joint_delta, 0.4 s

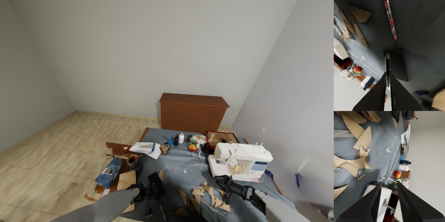R joints 25 -55 12 104 52 21 7, 427 -293 140, 60 60 -53, 43 32 84, 37. L joints 14 57 -62 -112 -69 -14 34, 379 126 91, 29 -44 -85, -12 86 -49, 8. Torso joints -47. Base. Camera 152 57 882, 83 -1 -55, 0 -100 1

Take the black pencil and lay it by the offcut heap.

R440555586451639630289501 L465490514531512499241494 B500500500
